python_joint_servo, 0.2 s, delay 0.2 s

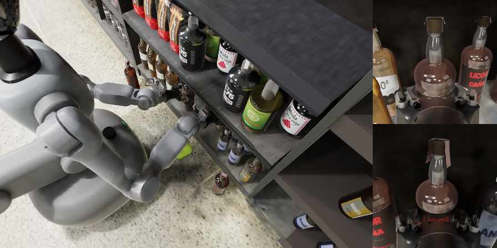R joints -45 65 0 78 39 -14 22, 667 -234 236, 90 -1 -43, -1 -100 0, 76. L joints 47 -83 14 -81 -30 16 -42, 596 -4 250, 89 -4 -44, -5 -100 -2, 75. Camera 86 -652 1302, 30 40 -87, 80 -60 0
right.servo_j([-0.778, 1.130, -0.007, 1.354, 0.676, -0.246, 0.379])
right.gripper.move(0.076)
left.servo_j([0.821, -1.442, 0.251, -1.422, -0.525, 0.285, -0.725])
left.gripper.move(0.075)

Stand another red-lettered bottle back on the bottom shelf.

right.servo_j([-0.918, 1.086, 0.035, 1.534, 0.664, -0.265, 0.429])
right.gripper.move(0.097)
left.servo_j([0.624, -1.517, 0.283, -1.139, -0.617, 0.175, -0.729])
left.gripper.move(0.034)
